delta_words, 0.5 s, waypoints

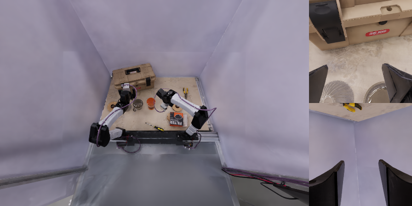R 186 745 489, 38 76 52, -78 -4 62, 55. L -237 777 534, -10 35 93, 99 -1 11, 87. Camera 961, 1 88 48, 100 -1 0

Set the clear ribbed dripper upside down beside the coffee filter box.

R right 131 up 37 away 26 tipaway 5 cw 22 tipleft 3 open 1 L down 1 tipaway 0 open 1
